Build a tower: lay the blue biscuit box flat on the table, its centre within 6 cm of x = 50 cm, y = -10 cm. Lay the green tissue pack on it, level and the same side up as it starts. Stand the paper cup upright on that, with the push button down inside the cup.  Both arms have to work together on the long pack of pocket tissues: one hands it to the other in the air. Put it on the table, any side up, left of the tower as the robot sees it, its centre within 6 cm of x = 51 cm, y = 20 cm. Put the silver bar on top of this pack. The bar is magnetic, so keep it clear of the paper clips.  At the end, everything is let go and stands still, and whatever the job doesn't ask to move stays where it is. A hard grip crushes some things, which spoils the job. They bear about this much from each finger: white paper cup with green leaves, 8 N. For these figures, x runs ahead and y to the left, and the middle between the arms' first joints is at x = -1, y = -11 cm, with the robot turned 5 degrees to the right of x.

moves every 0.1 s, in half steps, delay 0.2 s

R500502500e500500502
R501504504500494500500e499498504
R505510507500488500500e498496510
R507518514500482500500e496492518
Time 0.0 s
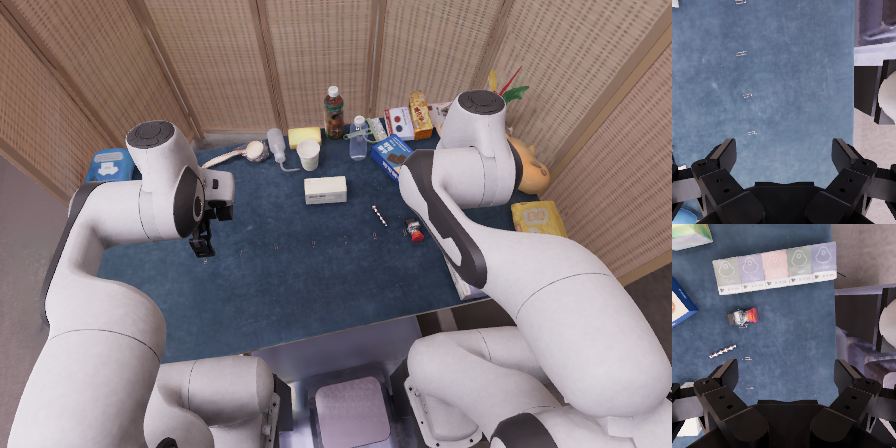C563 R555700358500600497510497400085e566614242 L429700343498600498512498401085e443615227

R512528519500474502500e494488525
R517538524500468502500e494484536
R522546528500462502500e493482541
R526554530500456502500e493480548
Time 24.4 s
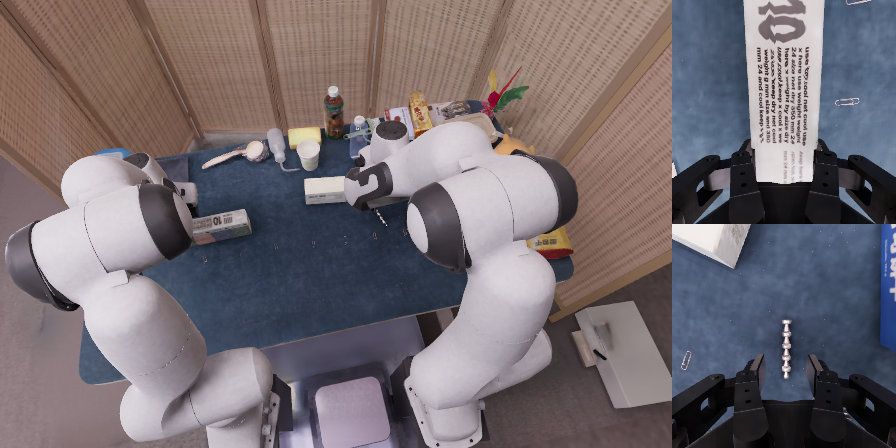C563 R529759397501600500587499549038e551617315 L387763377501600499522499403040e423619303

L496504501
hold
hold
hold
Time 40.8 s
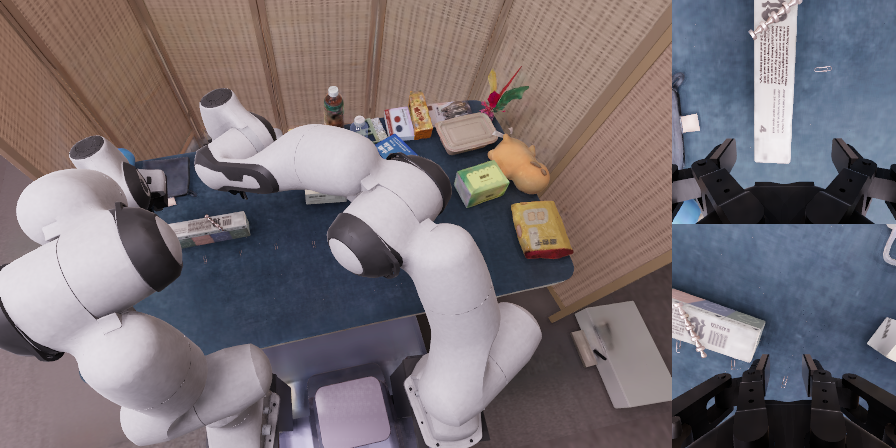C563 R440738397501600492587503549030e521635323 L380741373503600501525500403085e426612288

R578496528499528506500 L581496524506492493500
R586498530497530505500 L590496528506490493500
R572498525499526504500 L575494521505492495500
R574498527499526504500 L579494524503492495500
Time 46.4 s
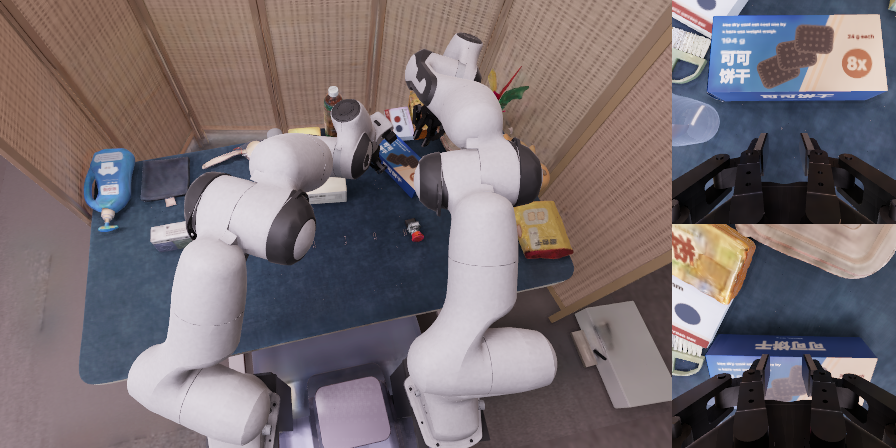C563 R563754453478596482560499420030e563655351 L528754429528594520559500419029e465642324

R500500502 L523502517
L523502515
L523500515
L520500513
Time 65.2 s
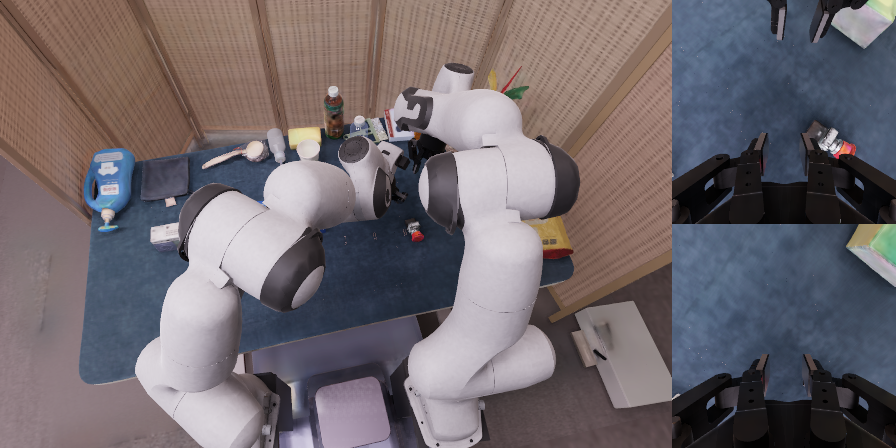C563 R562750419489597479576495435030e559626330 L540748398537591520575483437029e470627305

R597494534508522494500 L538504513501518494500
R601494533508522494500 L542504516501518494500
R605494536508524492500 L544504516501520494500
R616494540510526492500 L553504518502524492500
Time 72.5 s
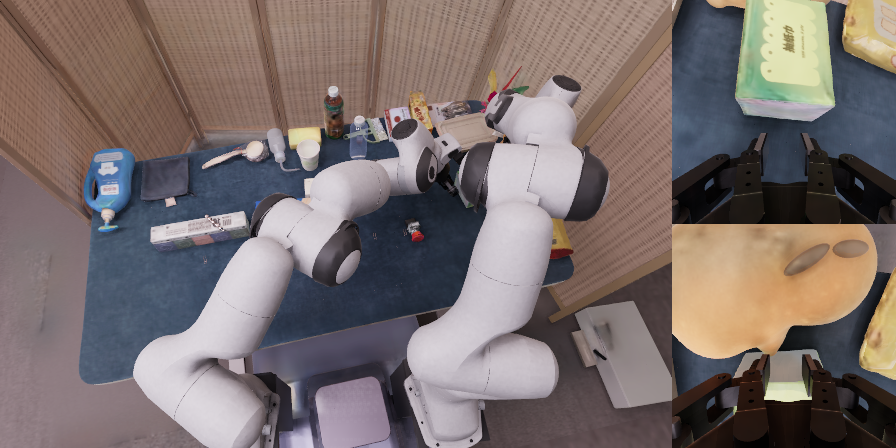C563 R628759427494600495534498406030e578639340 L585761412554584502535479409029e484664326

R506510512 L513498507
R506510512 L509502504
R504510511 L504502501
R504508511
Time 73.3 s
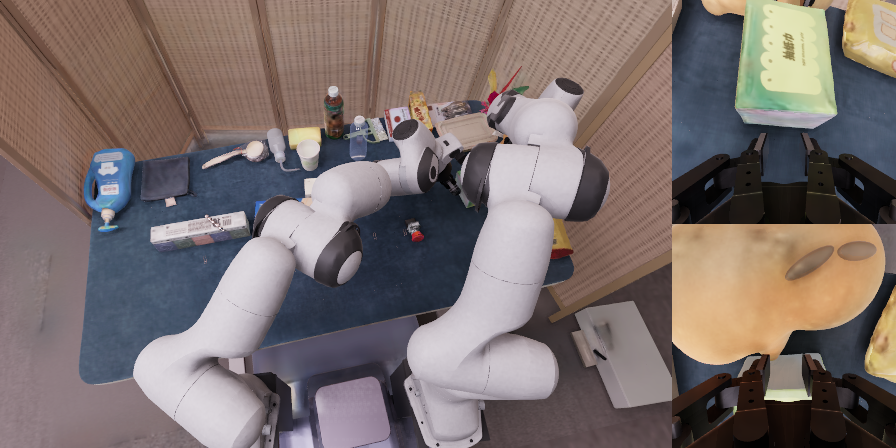C563 R629761428492600497534500406030e579640341 L587761413556583502534480408029e485667326

hold
hold
R499500496
R499500496
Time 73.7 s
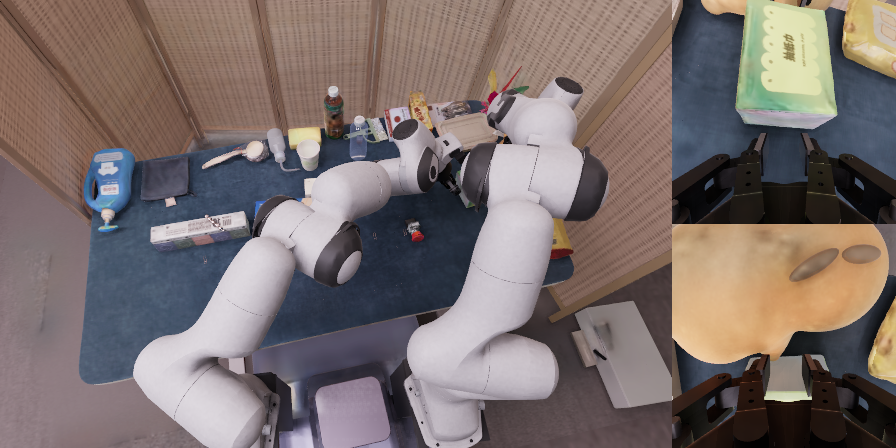C563 R629761428491600497534500406030e579641341 L587761413556583502534480408029e485667326

R499500496
R499500496
R499500496
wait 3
R493498496 L510500502
R483498492 L519500506
R477498491 L530500511
R470498487 L537500517
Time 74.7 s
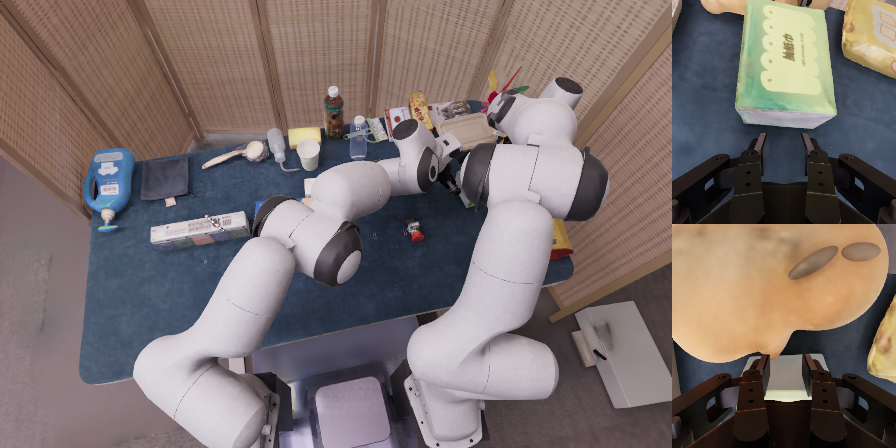C563 R629761428491600497534500406030e579641341 L587761413556583501533479408029e485667326

R470496487 L537506519
R472494488 L531512519
R474468488 L518492518
R476444488 L507470516501498504500
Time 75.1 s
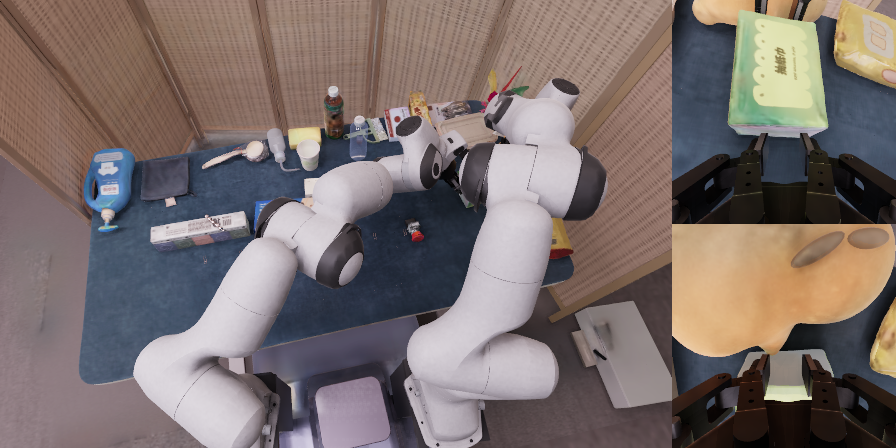C563 R626762427491599496535499406030e578640341 L591759413557582500532478408029e486669326

R449424482502506498500 L475448511
R420412472500508498500 L444432504501500504500
R396422462498508498500 L415436493
R381438453497508497500 L399444483501504504500
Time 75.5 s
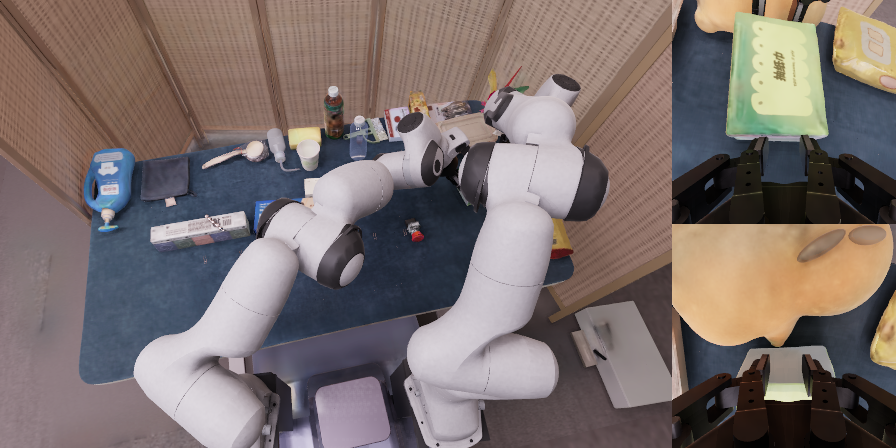C563 R624755429491600498534502406030e576637338 L590755415557582500532478408029e484666326

R385456445494506499500 L403454474
R388466442495506497500 L407460467
R392472441495506497500 L411462466500502500500
R400472445497506495500 L419464469502502500500
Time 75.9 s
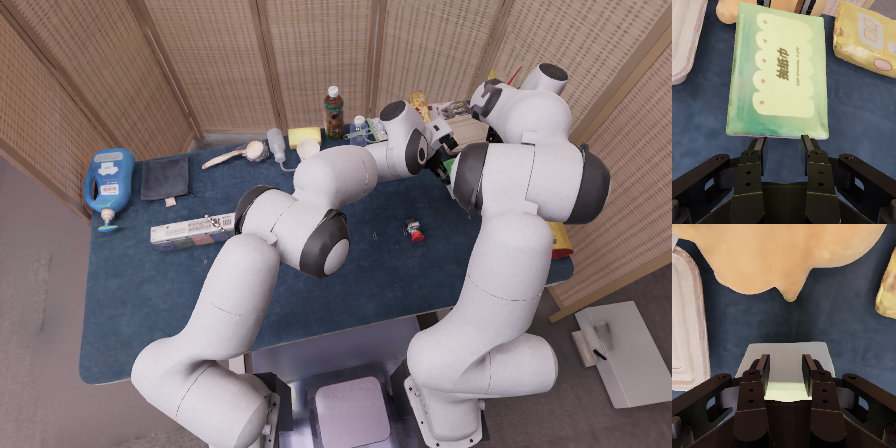C563 R609748427490599498532502405030e571629332 L575749414556583498530478407029e477654326

R397470448499506496500 L418462473
R396468450499506496500 L415462475504502499500
R400468451499506496500 L419462476
R398466452499506496500 L417462477504502499500
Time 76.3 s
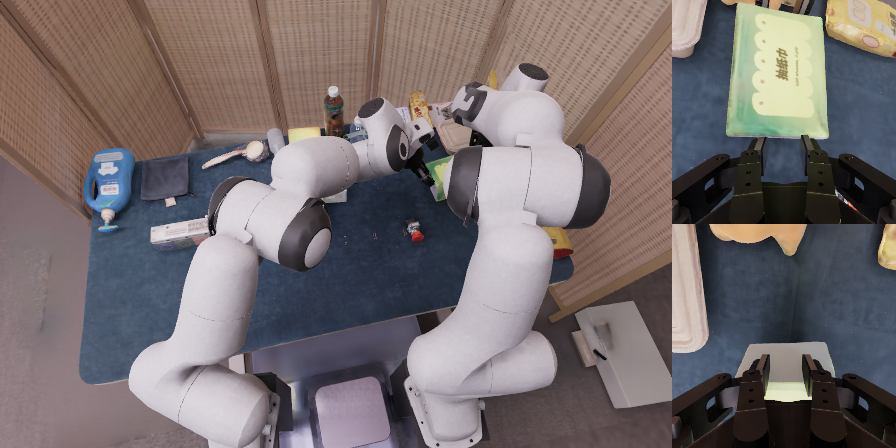C563 R596745423490599497530500404030e566624327 L561746411555583496527478406029e469644324

R396466452501506496500 L415462477
R399468455501506496500 L421462478502502498500
R398468454501506496500 L419462478
R396468454501506496500 L417462479
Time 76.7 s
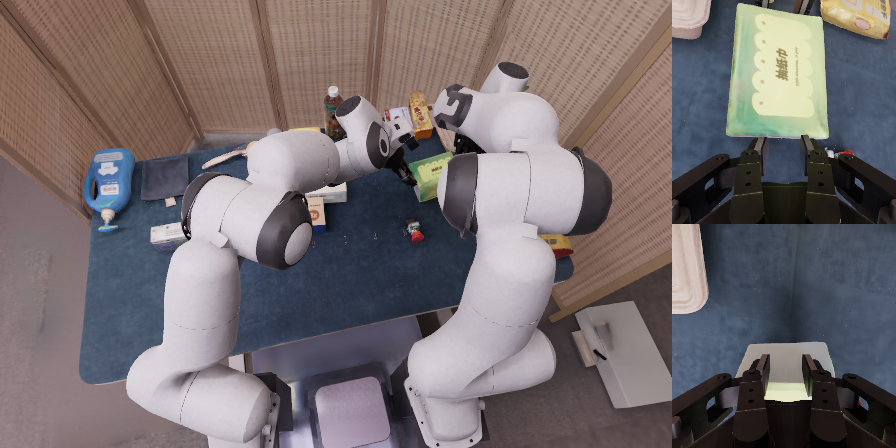C563 R583741420490599497527500404030e563620321 L548742409555583496525479406029e462636320

R401470455501506496500 L422462480500502498500
R399468457501506496500 L420462480
R399468457501506494500 L420460480502502498500
R403470458503506495500 L424462481
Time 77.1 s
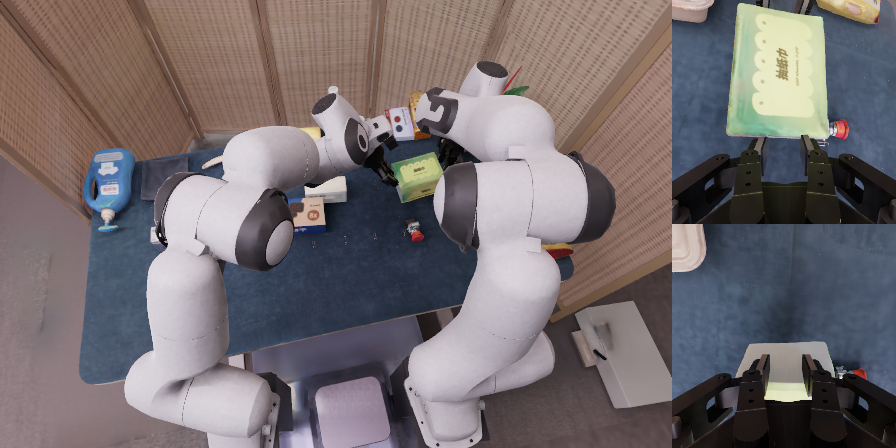C563 R570737417489599497525499403030e560617316 L534738406555583494523478405029e456630316

R401470457503506497500 L422462480502502498500
R399468457503506497500 L420462480
R405470458503506497500 L426462481500502498500
R403468460503506495500 L424462483
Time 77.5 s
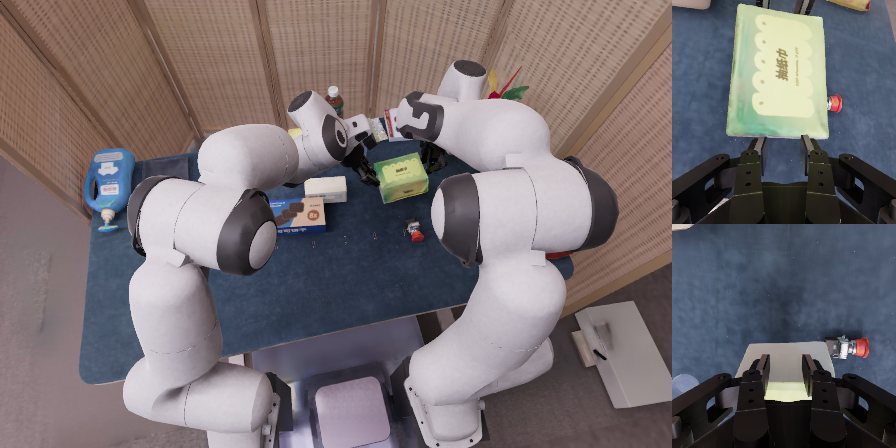C563 R557734413489599497522499403030e559614311 L521735404555583494521479405029e450624312

R401468459503506497500 L422462482500502498500
R403470460503506497500 L426464483
R401468459503506497500 L424462483500502498500
R401468459503506497500 L422462482
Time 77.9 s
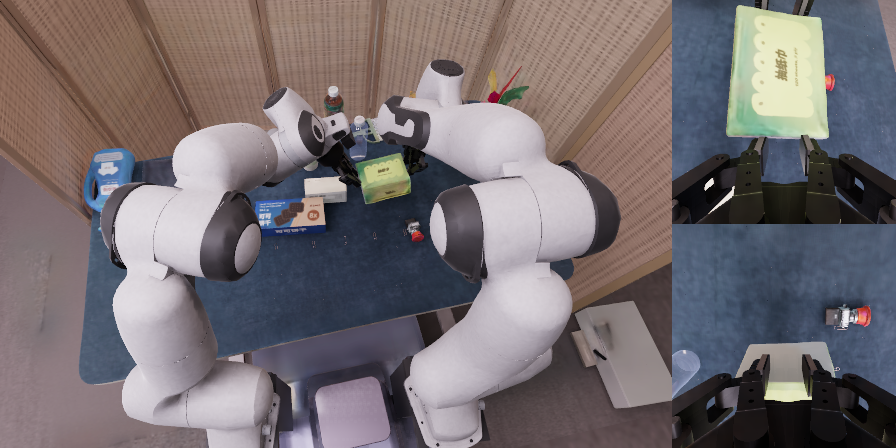C563 R543730411490599497520499402030e557613307 L508731402555583492519479404029e446620307

R404468460501506496500 L426464483502502498500
R403468460501506496500 L425464485502502500500
R403468458501506496500 L423464485502502500500
R406468460501506496500 L427464486500502500500
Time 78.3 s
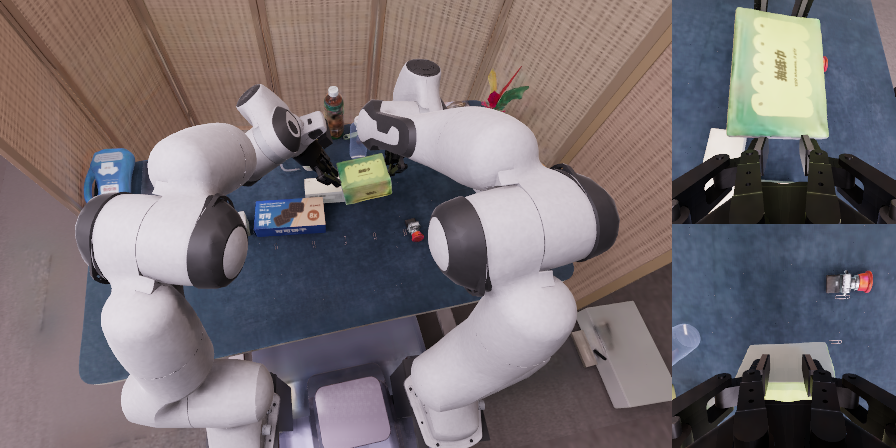C563 R530727408489599498518500402030e556612304 L495727399555583491517479404029e442617302

R403466460501506496500 L423464485500504500500
R400464461501506494500 L422466484
R402464463501506494500 L425468485502504502500
R399464467503506497500 L423468487
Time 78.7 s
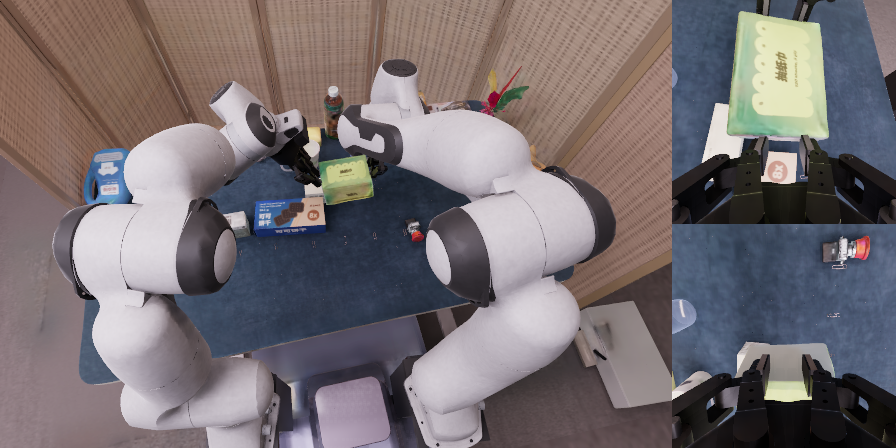C563 R518724404489599497516499401030e554611301 L482723397556582490515478403029e439615298

R398462469503504497500 L421468486502504502500
R402464470503504497500 L427468488
R400464469501506496500 L423470487500504502500
R398466469501506496500 L421472486
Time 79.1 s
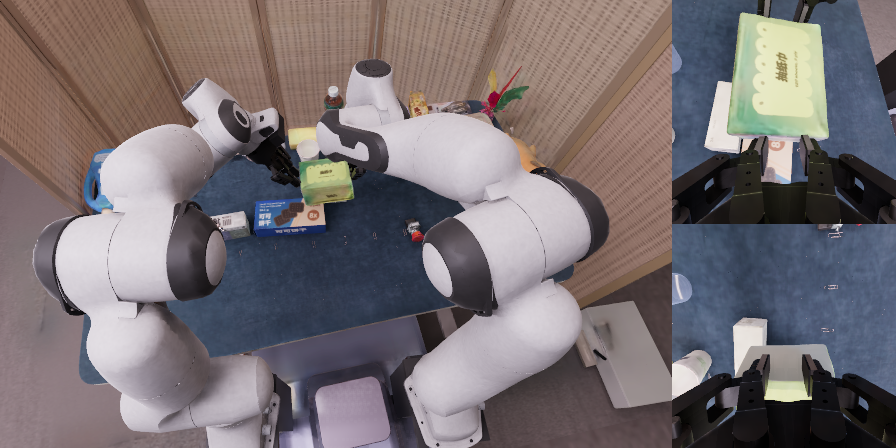C563 R505720400489599498514499401030e552611300 L468719395556582489512479403029e437613294

R400468471503506497500 L425474489500504502500
R397484475503506495500 L424488491
R397502477503506495500 L422504493500504502500
R412512482503504495500 L437510496
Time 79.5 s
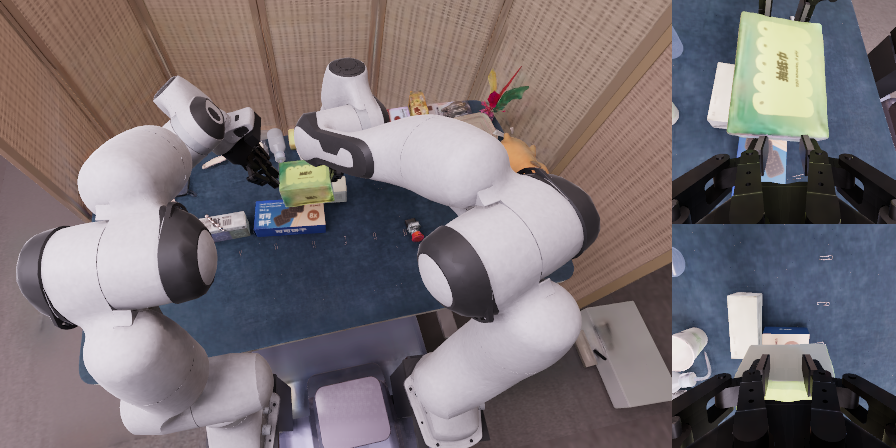C563 R492716396489599498511499401030e550611299 L455717392556582488510479403029e434612292

R427540488503504497500 L453538500
R440564495503504497500 L467564503500502502500
R455554500505504497500 L482560506
R464566504507502497500 L492576510
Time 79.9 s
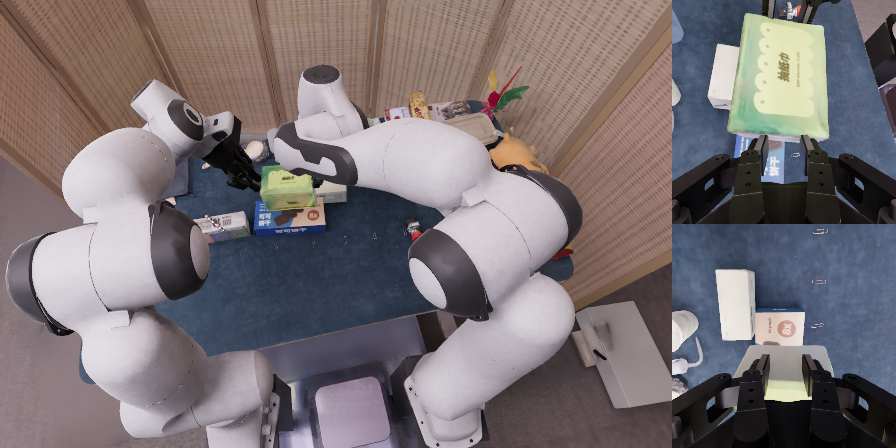C563 R483720393490599496510497401030e547612302 L446719389556582488509479403029e432613293

R470574506506502499500 L497584514
R474556504508502500500 L499568514
R477560501508502500500 L503572515
R482556500508502500500 L507568516
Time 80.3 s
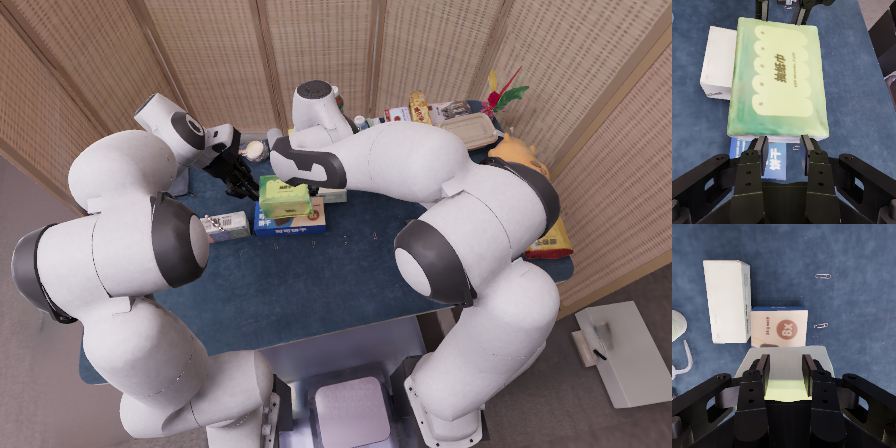C563 R480731394491600496509497401030e543615306 L444730389555582486508479403029e431615297

R484554500508502500500 L509566516
R484540500506502501500 L509550514
R482534500506502501500 L509544514
R482528500508502502500 L507538516
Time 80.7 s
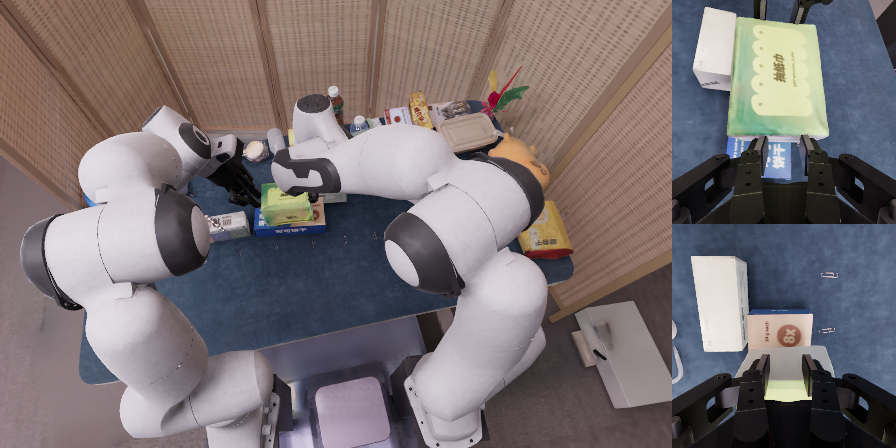C563 R480740394492600496509497400030e541617310 L444738389555582486508478403029e430617301

R482524500508502502500 L507536516
R482522498508500502500 L507534516
R482518498506500501500 L507530514
R482518498506500501500 L507528514
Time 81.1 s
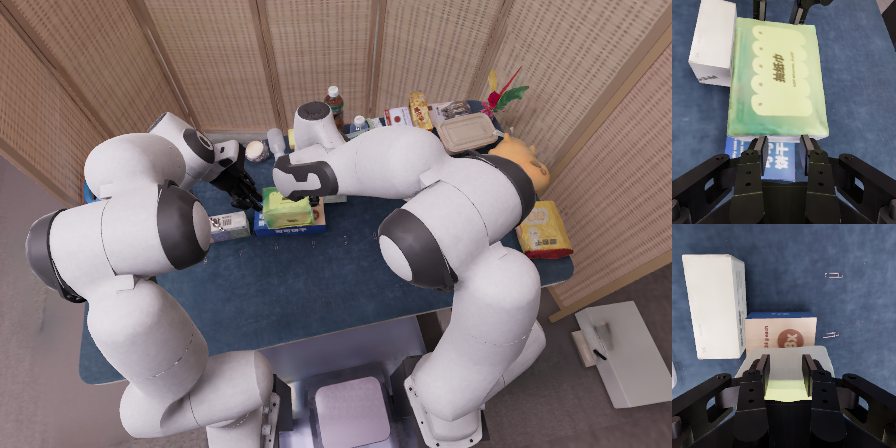C563 R480744394492600496509497400030e539619312 L444743389555582486508478403029e430619304

R482516500508500502500 L507528514
R482518500508500502500 L507528514
R482514500507500504500 L507526514
R482510498505500503500 L507522514
